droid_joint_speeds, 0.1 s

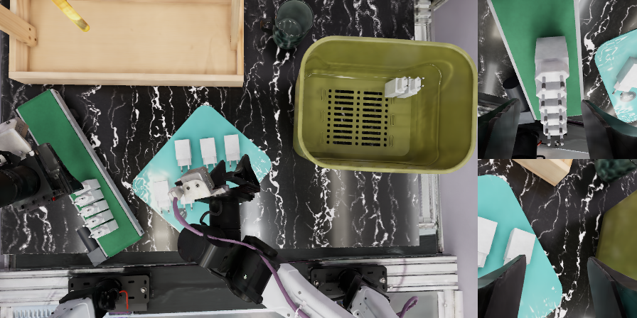R joints 62 101 63 -1 54 -1, 315 -8 154, 93 2 -36, 22 -82 52, 56. L joints 9 91 78 -71 1 -13, 267 341 156, 12 1 -99, 38 -93 4, 56. Camera 313 0 741, 1 -4 -100, -2 -100 4

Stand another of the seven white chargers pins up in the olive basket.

[0.27, 0.31, -0.06, 0.48, 0.31, 0.41, 0.36, 0.00, 0.00, 0.00, 0.00, 0.00, 0.00, 0.35]
